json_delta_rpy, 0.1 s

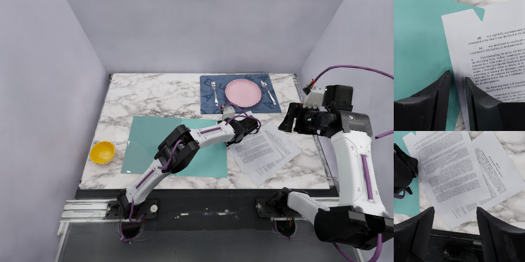R 255 -308 237, 60 17 -78, 0 -98 -21, 60. L 342 -98 20, 65 13 -75, 19 -98 -1, 20. Camera -108 44 852, 49 -1 -87, -1 -100 0

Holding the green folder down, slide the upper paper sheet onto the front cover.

{"right": {"grip": 0.73}, "left": {"position": {"x": 0.2, "y": -0.7, "z": 0.1}, "rotation": {"roll": -0.1, "pitch": 0.0, "yaw": 0.2}, "grip": 0.00}}
